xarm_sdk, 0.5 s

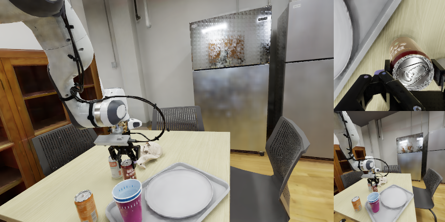R 549 60 87, 0 0 -100, -11 99 0, 59. Camera -20 -358 490, 91 33 -25, 31 -94 -11
arm.set_servo_cartesian([549.5, 59.6, 86.7, 179.9, -0.2, -173.9])
arm.set_gripper_position(579)

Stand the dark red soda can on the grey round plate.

arm.set_servo_cartesian([550.4, 41.8, 125.2, 179.9, -0.3, -173.9])
arm.set_gripper_position(189)
